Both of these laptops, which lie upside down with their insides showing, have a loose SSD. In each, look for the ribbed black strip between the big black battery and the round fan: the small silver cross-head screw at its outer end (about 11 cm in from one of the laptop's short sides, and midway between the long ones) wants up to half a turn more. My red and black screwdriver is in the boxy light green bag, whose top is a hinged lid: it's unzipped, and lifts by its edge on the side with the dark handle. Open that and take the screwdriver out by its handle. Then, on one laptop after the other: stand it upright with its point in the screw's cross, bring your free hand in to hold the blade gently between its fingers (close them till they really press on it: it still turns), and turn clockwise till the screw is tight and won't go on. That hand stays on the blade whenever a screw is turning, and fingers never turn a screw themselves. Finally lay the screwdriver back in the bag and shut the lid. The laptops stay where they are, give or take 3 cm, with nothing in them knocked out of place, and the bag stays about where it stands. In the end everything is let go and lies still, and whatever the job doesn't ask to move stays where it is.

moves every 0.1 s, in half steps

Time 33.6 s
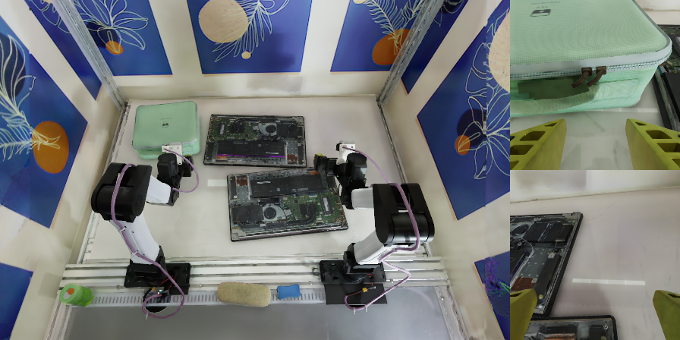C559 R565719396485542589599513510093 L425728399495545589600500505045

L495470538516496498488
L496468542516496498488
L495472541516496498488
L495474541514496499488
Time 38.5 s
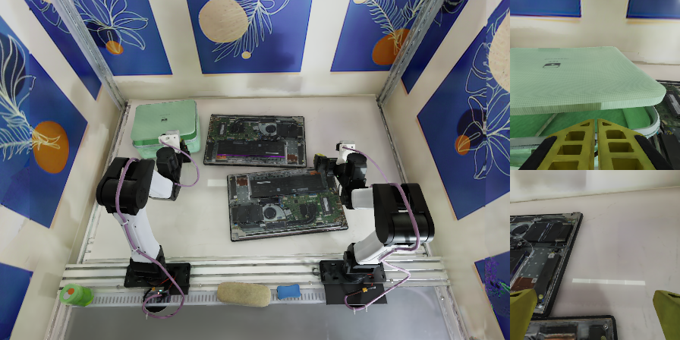C559 R565719396485542589599513510093 L425715410493521598600496508000

hold
L502506496
L501510492
L502514493
L502518496
L501518509504500502500
L503518520507502502500
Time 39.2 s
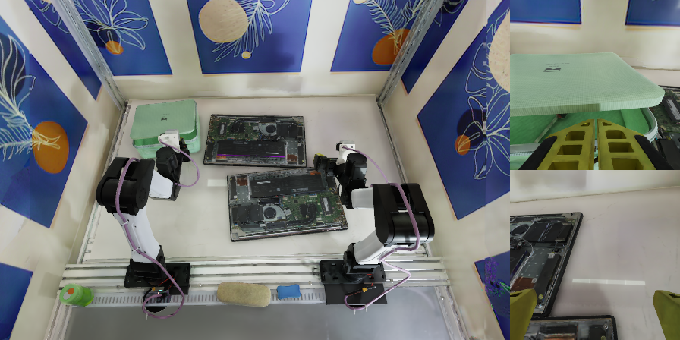C559 R565719396485542589599513510093 L425713410493517598600496508000

L502518530509502506500
L501520536509502506500
L503490538509504506500
L501464539507506502500
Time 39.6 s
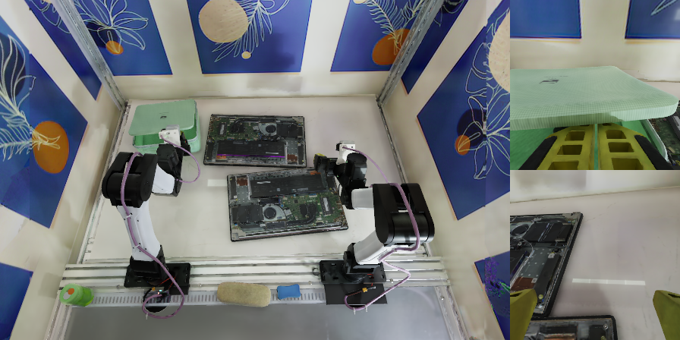C559 R565719396485542589599513510093 L424709417493509599600497508000

L499442546504506502500
L499432553501508502500
L500430562497510502500
L501440566491510501500
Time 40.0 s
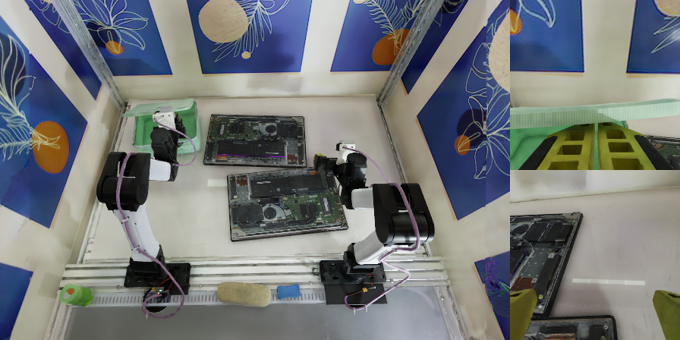C559 R565719396485542589599513510093 L422693427493499600600497507000

L502456570484510502500
L503466575477510502500
L503474582473510500500
L502486588470510500500
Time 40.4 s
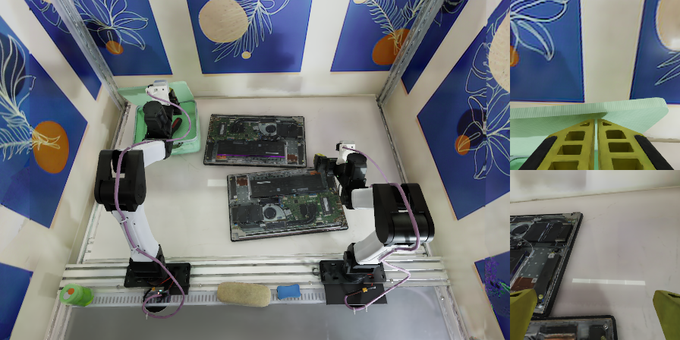C559 R565719396485542589599513510093 L420675440494496600600498506000

L504522576467510499500
L506572562463510500500
L508620549457508499500
L511638536456508500500
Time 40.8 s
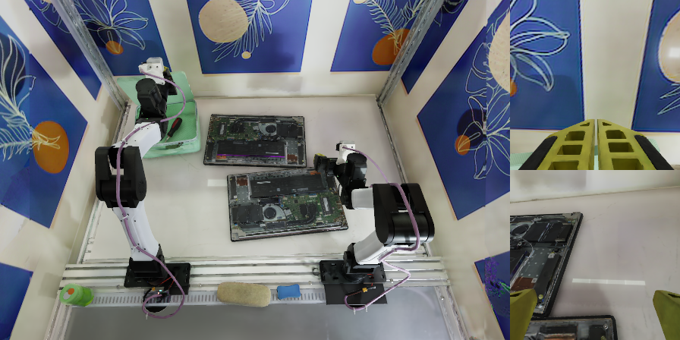C559 R565719396485542589599513510093 L418663448495495600600498505000

L512626531460508499500
L512628531460508499500
L512626533462508498500
L512626533462508498500
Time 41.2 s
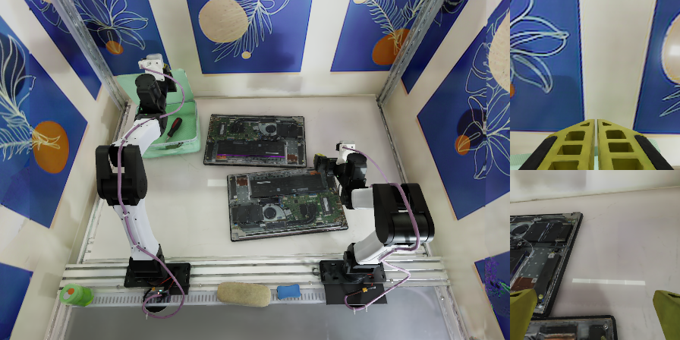C559 R565719396485542589599513510093 L418663450495497600600498505000

L512626533463508500500
L512626533463508500500
L513626528463508500500
L514628522463508500500
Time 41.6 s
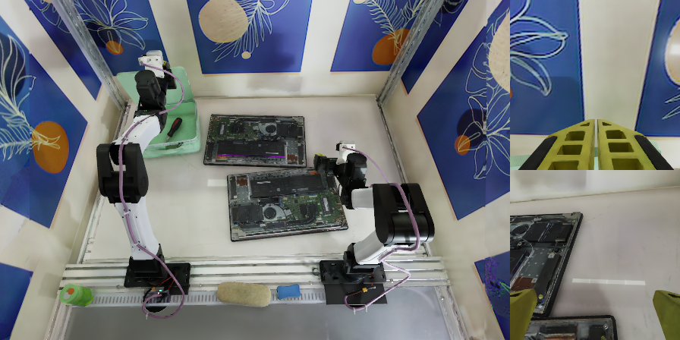C559 R565719396485542589599513510093 L418662452495498600600498505000

L514630519464508499500
L513628518464508499500
L513630518464508499500
L513630518464508499500
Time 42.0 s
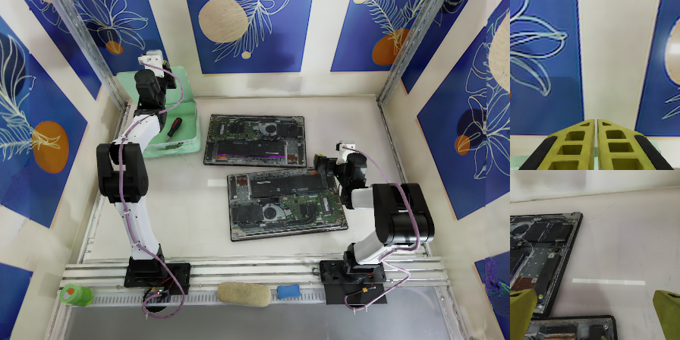C559 R565719396485542589599513510093 L418662453496498600600498504000

L513628515464506499500
L514626512464506499500
L513622508464504499500
L512624506464504499500
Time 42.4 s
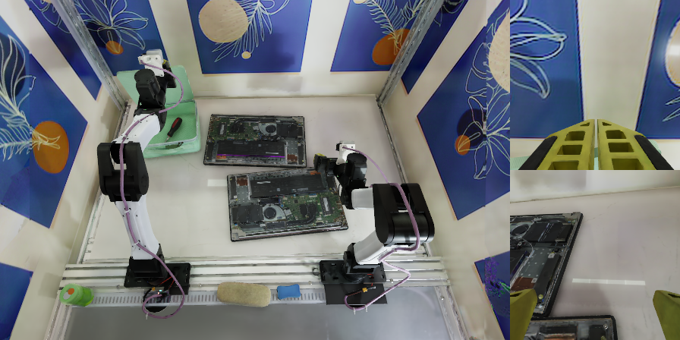C559 R565719396485542589599513510093 L417662454496496600600498504000

L514624505464504499500
L512622506464504499500
L514624505464504499500
L512622506464504499500
L512624506464504499500
L512622506464504499500
L512624506464504499500
L512624506464504499500
L512624506464504499500
L514624505464504499500
L514624505464504499500
L512624506464504499500
L512624506464504499500
L511624505464504499500
L514624505464504499500
L514624505463504497500
L514624505463504497500
L511624505464504499500
L511624505464504499500
L512624506463504497500
L514624505463504497500
L514624505464504499500
L515636504459504498500
L514648502456506497500
L514648502456506497500
L513648501456504497500
L514646502456504497500
L514648502456504497500
L511648502456504497500
L513646501456504497500
L511648502456504497500
L514648502456504497500
L514646502456504497500
L514648502456504497500
L511646502456504497500
L511646502456504497500
L511648502456504497500
L500500500500500500505
L500500500500500500505
L503508500497500500505
L504510502497500500505
L504510502497500500505
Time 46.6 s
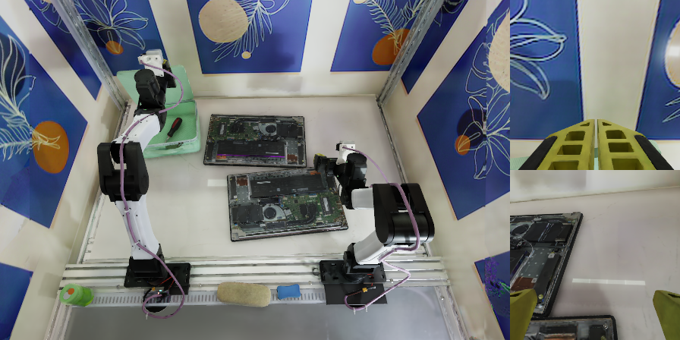C559 R565719396485542589599513510093 L417662454496496600600498504000

R478492511503488500460 L508498474493500500540
R458484523504474499460 L513488446490500500540
R454482526506474498460 L509486441489500498537
R443474534510466497480 L508472420492498499517
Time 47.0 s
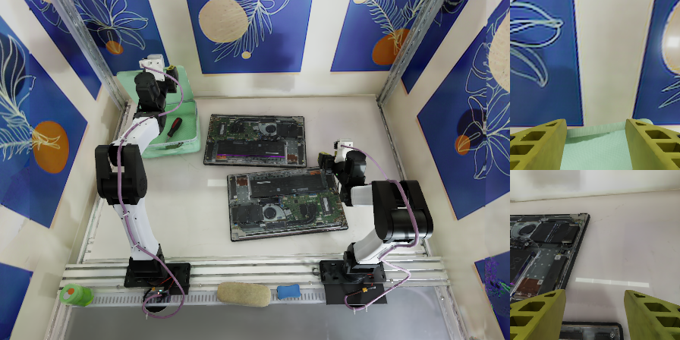C559 R562719398480542589598513516040 L418665450498503600600499502051

R433474534512460499489 L509472407493498498509
R439478532512462499500 L510472411496496498500
R429474535516458498500 L505484435488496504500
R421472538518454497500 L503502456479498512500
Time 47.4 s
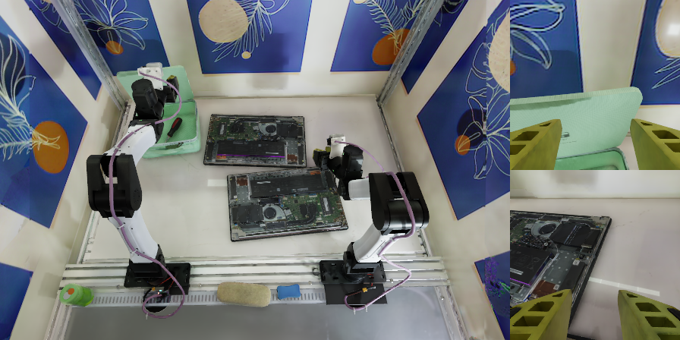C559 R554719402466541585594513531035 L419668440498512599600499502055

R411470545523448498500 L499534468469498518500
R408468547526446498500 L496552474461500521500
R407474545529446499500 L494554478460502524500
R405478542529444499500 L491550484460502524500
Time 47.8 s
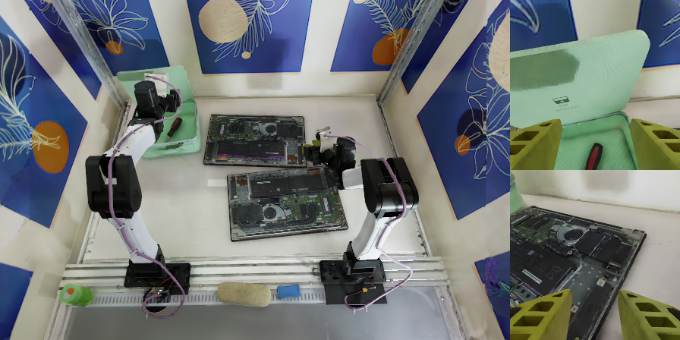C559 R543719409448536578585511552035 L419680437498534594600509499055

R406484541532444499500 L490552490459504525500
R407486538533446501500 L490568493456506525500
R430482523528458502500 L487584489453506524500
R454478509523472501500 L488590487450508524500
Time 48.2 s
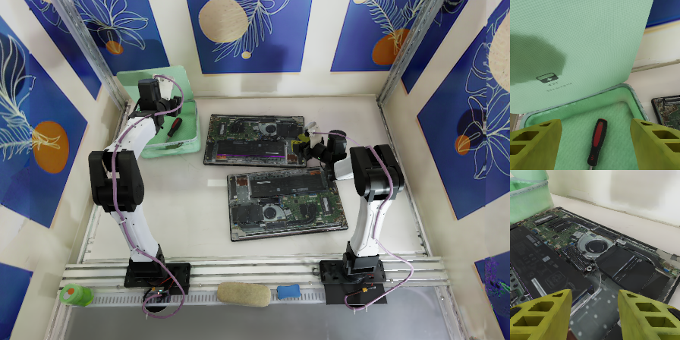C559 R532721415433530568573507568035 L418692437498553584598518491055

R474472502517482500500 L485586486452510522500
R482472503516488501500 L482580486452510522500
R484476505513490501500 L482550486467506516500
R485476506513490501500 L482544486469506515500
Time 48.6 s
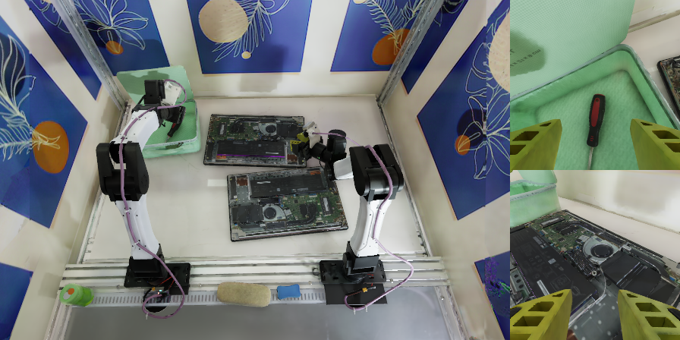C559 R531720415430527566570505571035 L418705436498571570595522480055

R486482505510492500500 L482540486471506514500
R491490501507494500500 L483536493472506513500
R496500498 L483526490480504510500
R499506498 L482524486480502510500
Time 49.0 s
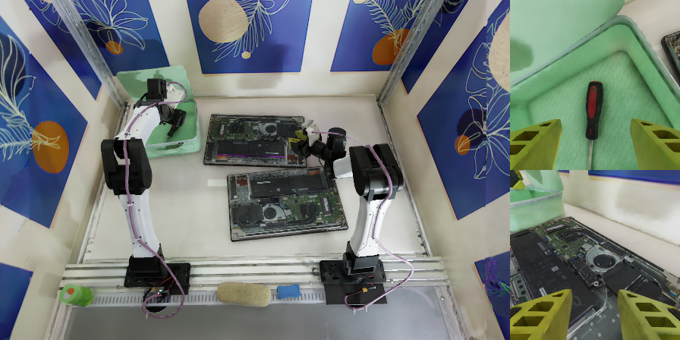C559 R529717415428524565567501574035 L417712436498579561594523473055

R500506500 L483518487484502509500
R501504502 L484512495487502509500
L485514493487502509500
L484512495488502507500
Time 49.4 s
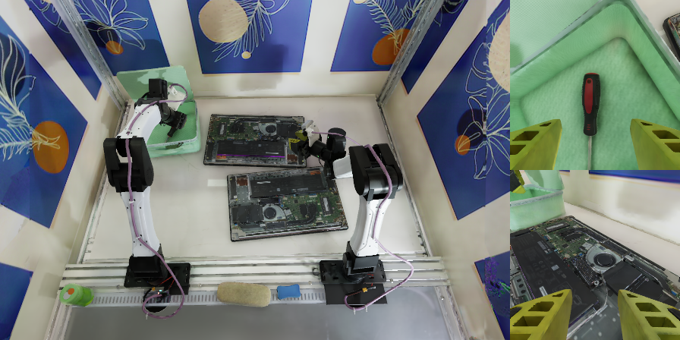C559 R529718415428524565567501574035 L417715435498583555592523469055

L484512495488502507500
L484510495489500508500
L485508493490500507500
L488504494492500506500
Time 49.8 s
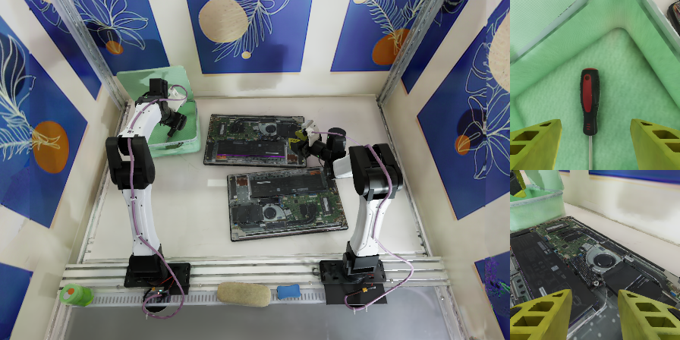C559 R529717415428524565567501574035 L416718435498586551591522466055

L488498494495498506500
L488492497498498504500
L488490497
L489490498
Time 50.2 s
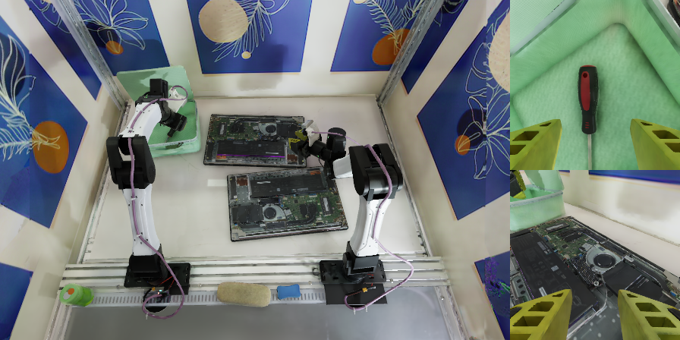C559 R529717415428524565567501574035 L416719434498587549591522465055

L489490498
L490490500
L493490500
L494492499
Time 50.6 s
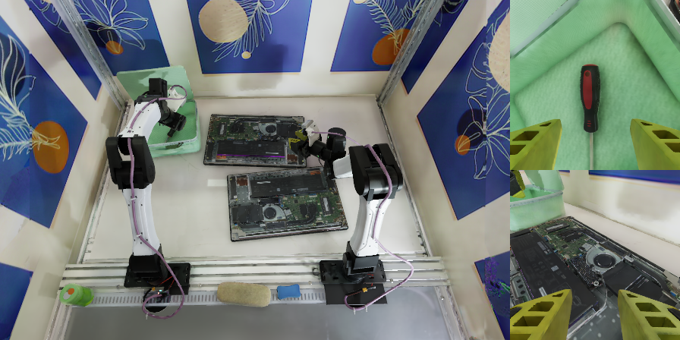C559 R529717415428524565567501574035 L415718434497587549591522466055

L497494500
L497496500
L497496500
L500496500
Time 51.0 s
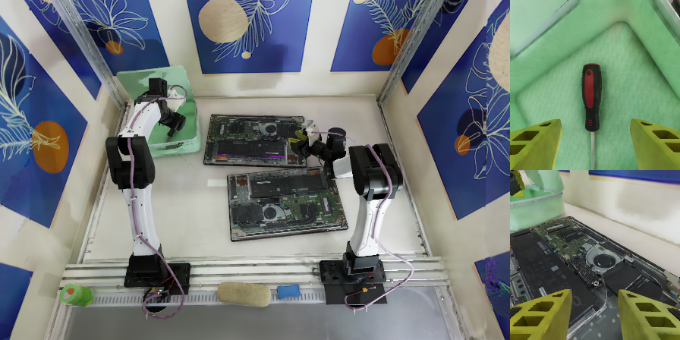C559 R529717415428524565567501574035 L415718434496587549591523466055

hold
hold
L500496500
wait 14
L504512505498500494500
L506526508495500486500
L503546518490500480500
L503566528488500474500
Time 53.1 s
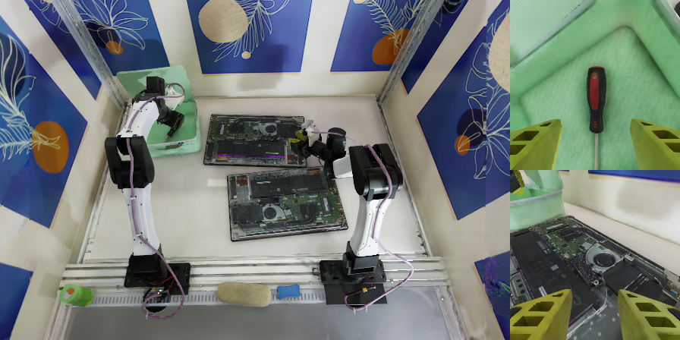C559 R529718415428524565567501574035 L413717437498586551592521467055

L502588530485500476500
L504598519482500479500
L511580509484500482500
L516562508489500485500
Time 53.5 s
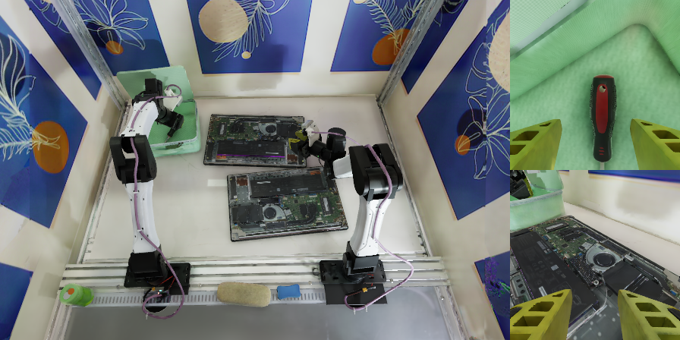C559 R529718415428524565567501574035 L411726441503588547593515466055

L517552510491500487500
L517546510492500489500
L516554505490500490500
L517560500489498491500
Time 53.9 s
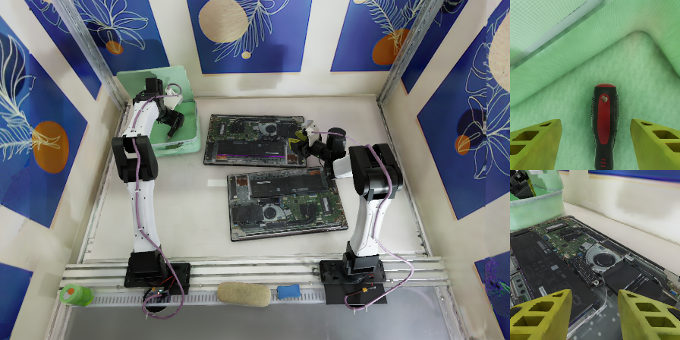C559 R529718415428524565567501574035 L411727443504588548593514466055

L517560503490498490500
L516558505490500490500
L517558507491500491500
L517556507491500491500
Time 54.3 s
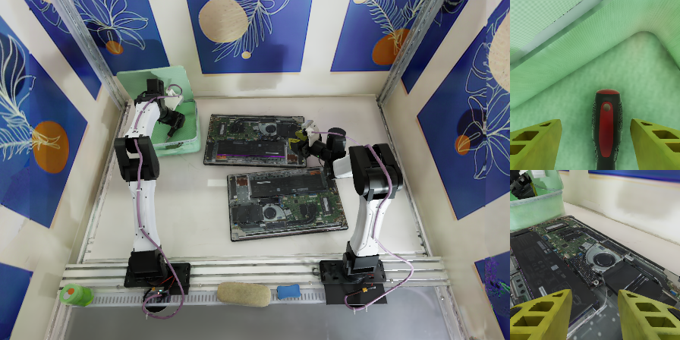C559 R529718415428524565567501574035 L411730445504588548593514467055

L518554501491500491500
L519550499491500491500
L519546496491500491500
L519546496491500491500
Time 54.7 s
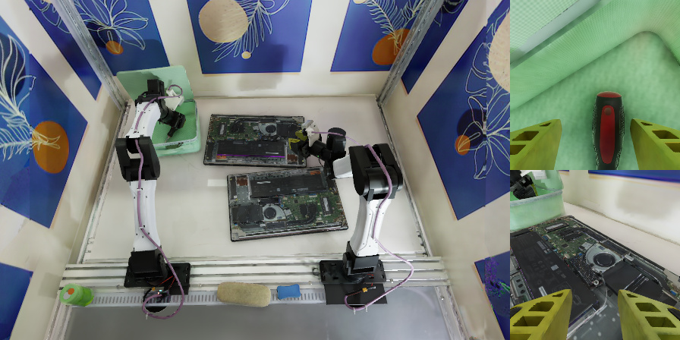C559 R529718415428524565567501574035 L411731446504588548593514467055

L519546496491500491500
L516542495491500491500
L514528495494500495500
L508506497
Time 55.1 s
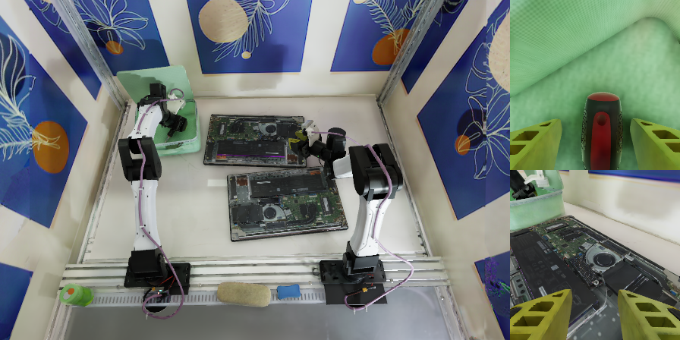C559 R529718415428524565567501574035 L412736445507589544594509467055

L504496499
L502496499
hold
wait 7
L501504502500500500491
